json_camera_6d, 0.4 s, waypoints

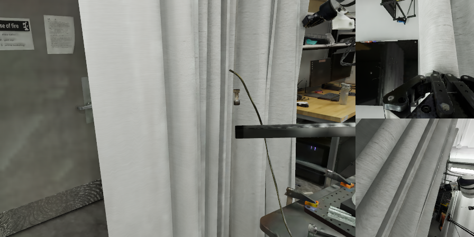R 559 -409 1215, -48 28 83, -83 17 -53, 6. Camera 548, 0 -95 -30
{"arm": {"position": [0.559, -0.409, 1.215], "rotation": [0.287, 0.946, -0.149, -0.828, 0.167, -0.535], "gripper": 0.006}}

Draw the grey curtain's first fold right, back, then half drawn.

{"arm": {"position": [0.489, -0.392, 1.155], "rotation": [0.334, 0.937, -0.098, -0.744, 0.198, -0.638], "gripper": 0.000}}
